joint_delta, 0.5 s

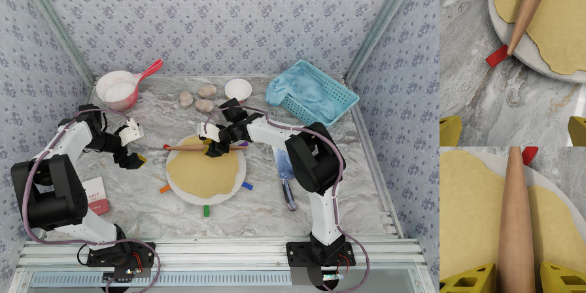R joints 34 120 82 -20 -35 -48, 354 51 56, 3 71 -70, 100 1 6, 33. L joints 11 93 63 -53 39 80, 317 270 100, 22 -59 -78, -93 -36 1, 80. Camera -113 -3 857, 50 0 -86, 0 -100 -1

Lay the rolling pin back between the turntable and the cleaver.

R479553582436486471485 L500500500500500500501
